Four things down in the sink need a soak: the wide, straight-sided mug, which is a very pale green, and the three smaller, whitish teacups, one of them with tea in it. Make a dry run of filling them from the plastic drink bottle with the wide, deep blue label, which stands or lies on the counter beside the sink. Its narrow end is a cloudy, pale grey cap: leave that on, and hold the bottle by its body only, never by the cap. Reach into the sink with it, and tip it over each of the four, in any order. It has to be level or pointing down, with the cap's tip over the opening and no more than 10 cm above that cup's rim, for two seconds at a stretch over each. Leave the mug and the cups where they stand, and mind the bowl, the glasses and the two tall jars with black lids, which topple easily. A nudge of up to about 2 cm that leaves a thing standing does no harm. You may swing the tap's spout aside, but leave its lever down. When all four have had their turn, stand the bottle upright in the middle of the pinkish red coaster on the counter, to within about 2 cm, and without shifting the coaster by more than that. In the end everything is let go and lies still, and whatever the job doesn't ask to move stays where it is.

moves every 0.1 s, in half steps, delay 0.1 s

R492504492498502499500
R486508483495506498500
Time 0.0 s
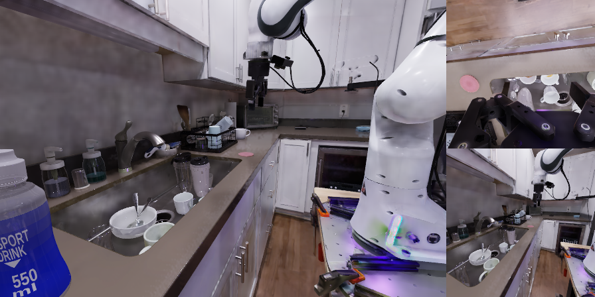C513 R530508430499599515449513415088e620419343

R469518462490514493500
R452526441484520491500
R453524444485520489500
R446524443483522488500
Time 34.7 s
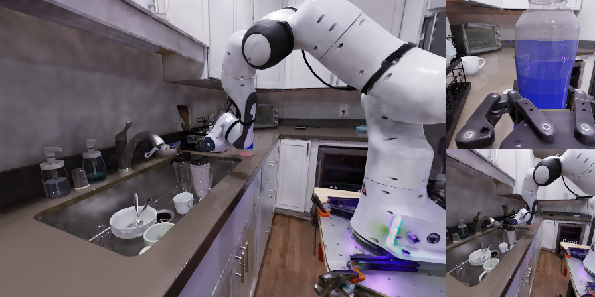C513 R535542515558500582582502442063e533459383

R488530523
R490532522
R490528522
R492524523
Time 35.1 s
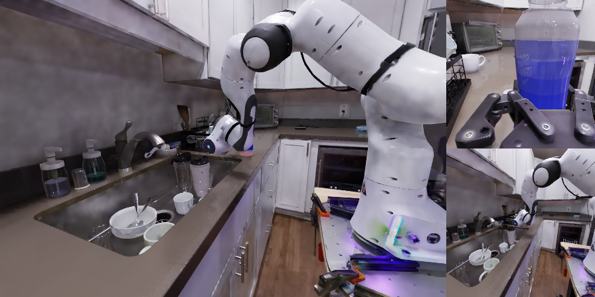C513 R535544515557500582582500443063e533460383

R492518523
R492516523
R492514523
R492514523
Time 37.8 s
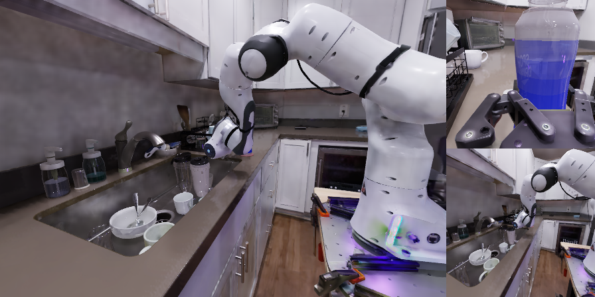C513 R533548518556499583583499444069e531465385

R500500500500500500519
R503502499500500500510
hold
hold
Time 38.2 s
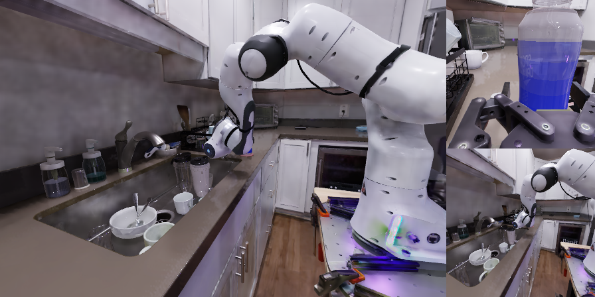C513 R533548518556499583583499444088e531465385

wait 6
R495500491
R490498483
R472494459
R458490436497500501500
R448482416494502504500
R449472403490504507500
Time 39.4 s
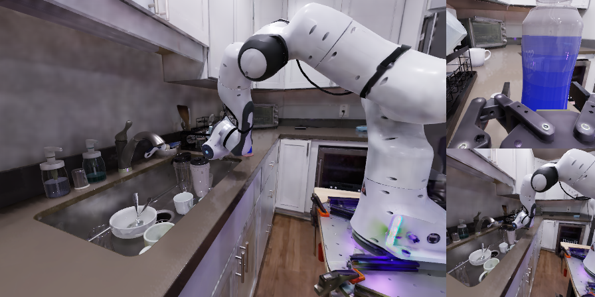C513 R528550514555500584584499445088e530464383

R462466413490504507500
R475458423485506509500
R488458433483506510500
R494460440480506511500
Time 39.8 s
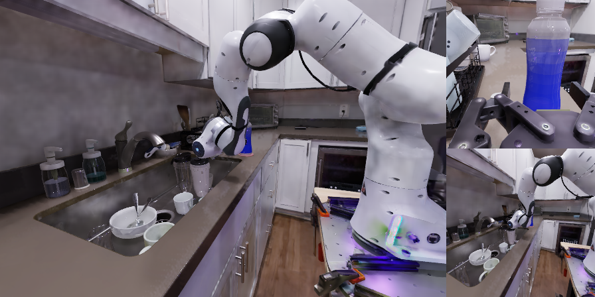C513 R520547505554506584584500446088e531459378

R497464446481506509500
R498462451475504513500
R497460453468504519500
R500464461470502519500
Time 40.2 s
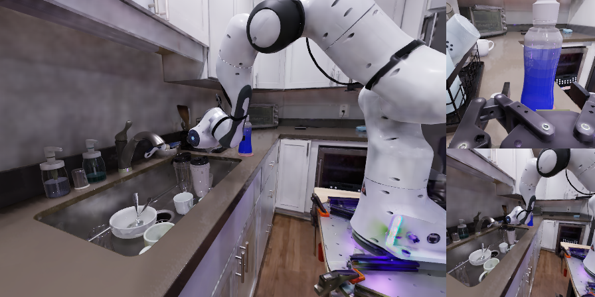C513 R518542500555516582583500444088e536450376

R504466467472502518500
R508480471479500513500
R511492476484500506500
R510502478489502504500
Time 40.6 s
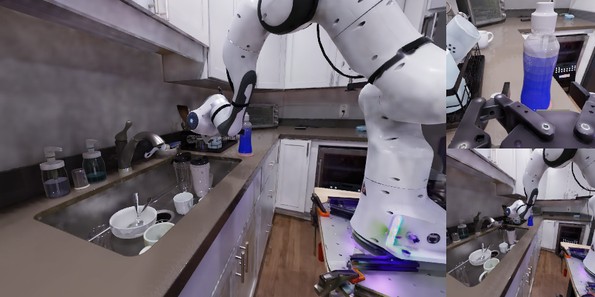C513 R518537499554527580583500444088e541444376

R508508482490502502500
R505508483492502503500
R506504485493502501500
R506500487495500502500
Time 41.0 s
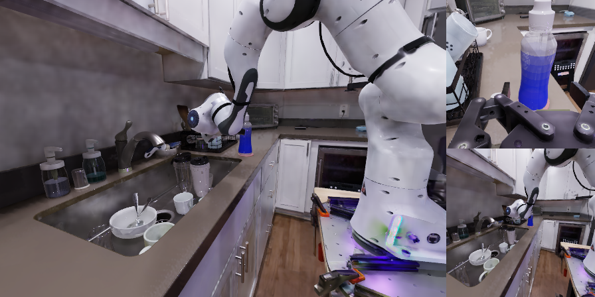C513 R518538497554528579583500444088e543442375

R504498491
R502498495
hold
hold
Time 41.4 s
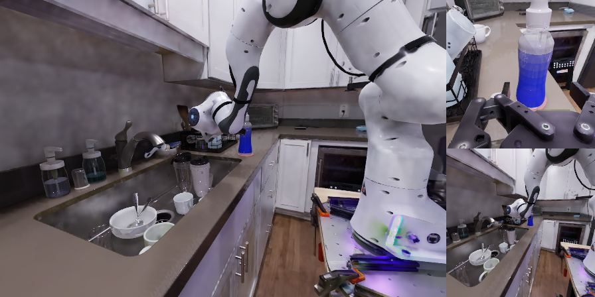C513 R518538496554530579583499444088e544441375

hold
hold
hold
hold
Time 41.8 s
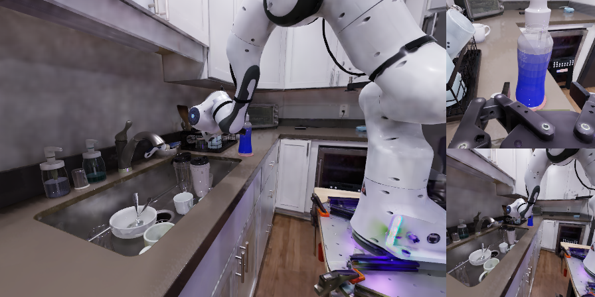C513 R519538496553531579583499444088e544441375

hold
hold
hold
hold
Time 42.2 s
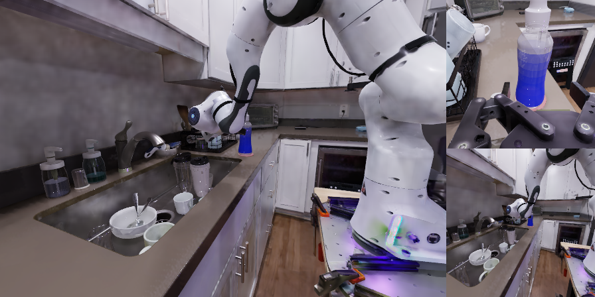C513 R519538496553531579583499444088e544441375

hold
hold
hold
hold
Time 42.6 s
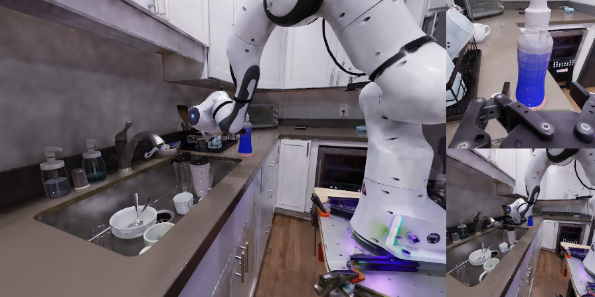C513 R519538496553531579583499444088e544441375

hold
hold
hold
hold
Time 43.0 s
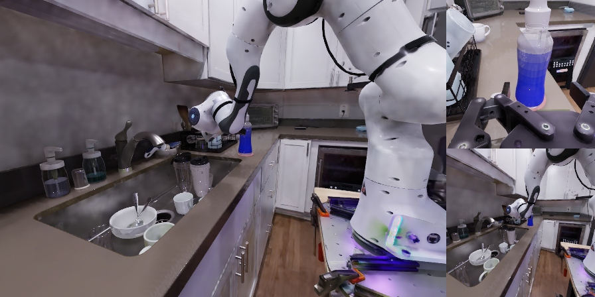C513 R519538496554531579583499444088e544441375

done
